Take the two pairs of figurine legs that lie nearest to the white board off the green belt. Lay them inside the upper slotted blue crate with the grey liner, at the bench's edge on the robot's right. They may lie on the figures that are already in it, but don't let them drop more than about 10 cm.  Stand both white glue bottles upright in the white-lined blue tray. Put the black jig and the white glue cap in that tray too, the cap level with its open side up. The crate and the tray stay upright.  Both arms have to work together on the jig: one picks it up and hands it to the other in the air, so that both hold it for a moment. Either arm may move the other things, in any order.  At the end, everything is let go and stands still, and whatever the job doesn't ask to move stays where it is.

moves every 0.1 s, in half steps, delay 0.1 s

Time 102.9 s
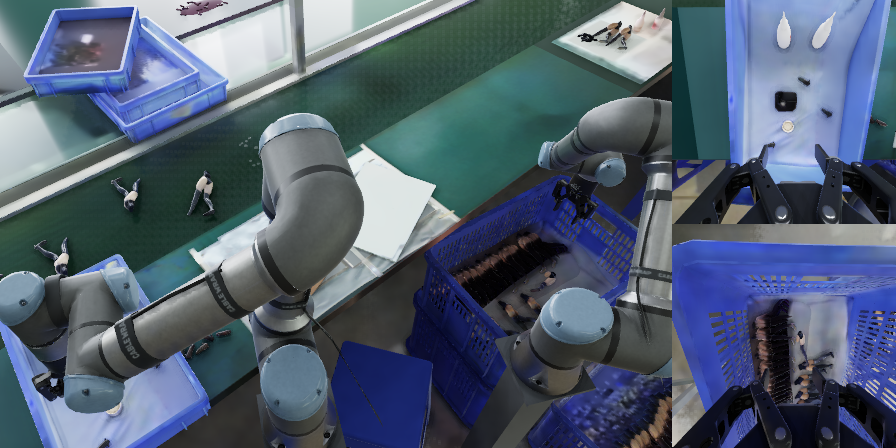C549 R689810530487598488554497416070 L386740355500600500576500565074

R490210529
R490262518
R483224503
R486296497
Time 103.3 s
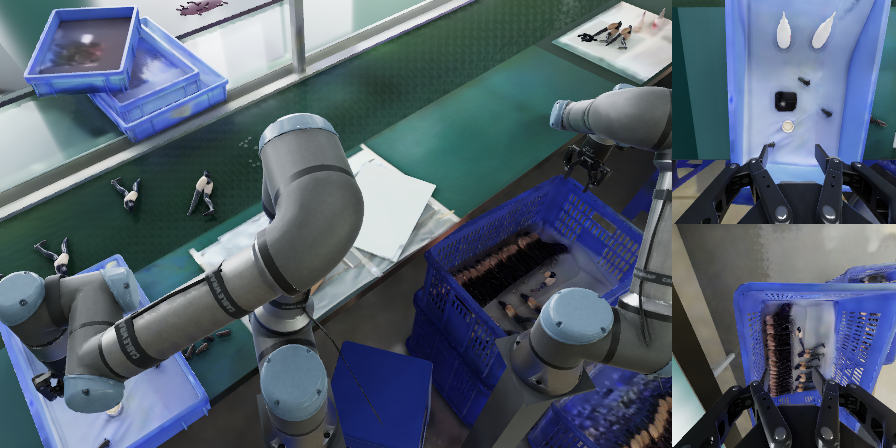C549 R688779534487598488554497416070 L386740355500600500576500565074

R480254479
R472220457
R476268460
R468240438
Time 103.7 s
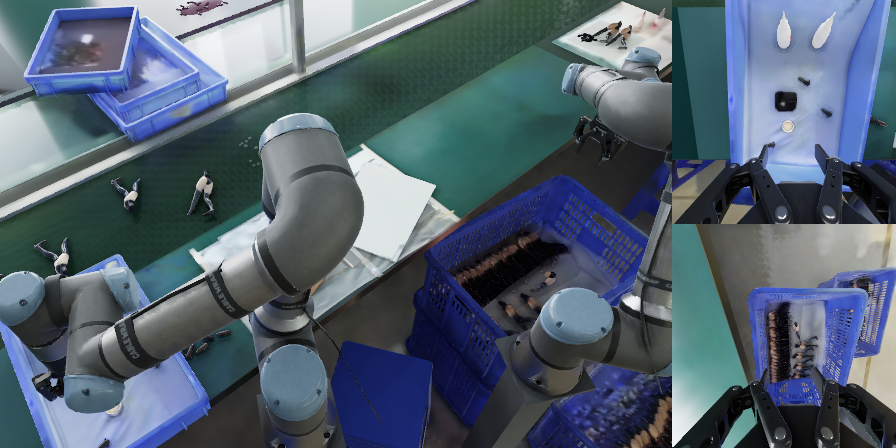C549 R686750532487598488554497416070 L386740355500600500576500565074

R463228416
R468284430
R464270410
R461272394
